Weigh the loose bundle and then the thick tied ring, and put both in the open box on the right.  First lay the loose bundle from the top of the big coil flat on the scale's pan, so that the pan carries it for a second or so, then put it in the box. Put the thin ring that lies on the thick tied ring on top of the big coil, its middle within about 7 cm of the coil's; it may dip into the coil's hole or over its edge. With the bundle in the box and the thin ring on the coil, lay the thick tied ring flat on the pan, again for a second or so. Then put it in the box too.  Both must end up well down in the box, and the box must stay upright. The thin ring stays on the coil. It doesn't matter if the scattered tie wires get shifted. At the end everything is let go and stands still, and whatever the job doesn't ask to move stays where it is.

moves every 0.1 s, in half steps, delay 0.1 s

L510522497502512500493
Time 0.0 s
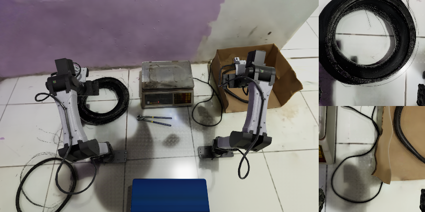C562 R594673375499588548600499504094 L414673364497589546600499508094

L521546491504524500493
L531566488508536500489
L539558490516546499492
L532528500520538499495
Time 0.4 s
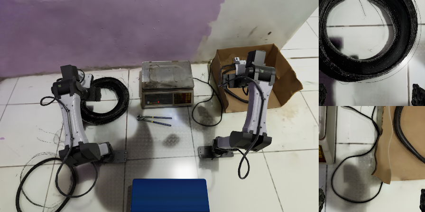C562 R594673375499588548600499504094 L417685361502591541600499498082

L534528506522540497491
L538538506522544497492
L532534502516538497500
L536534502518540495491
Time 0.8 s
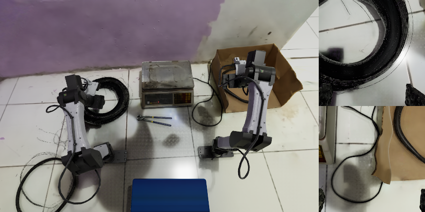C562 R594673375499588548600499504094 L421694359510590543598498481072

L538538504520544495491
L534532500518538495495
L536528500518538495492
L532522506520536495492
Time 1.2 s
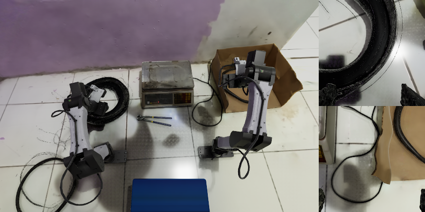C562 R594673375499588548600499504094 L425703357519588543594497465062

L534526502516534495500
L528518502514530495500
L526510504514526495493
L524508503514522493493
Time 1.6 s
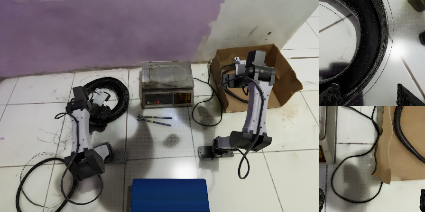C562 R594673375499588548600499504094 L428709357525587542588498453055

L524508501512520493500
L522504501512518493500
L522500501512516493500
L520502499512516493500
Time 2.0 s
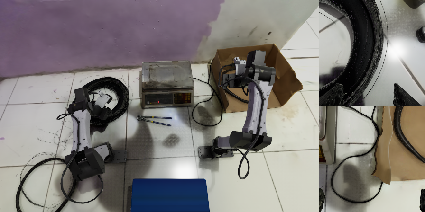C562 R594673375499588548600499504094 L429713356529586542584498446050

L520502499510516493500
L518500499510514495500
L516494501508510494500
L514492501508508494500
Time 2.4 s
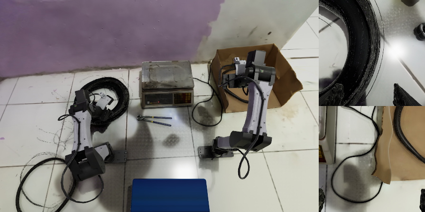C562 R594673375499588548600499504094 L430715356531585542582498442050

L514488501508506492500
L516488501506506492500
L514490499506506492500
L514490499506506492500
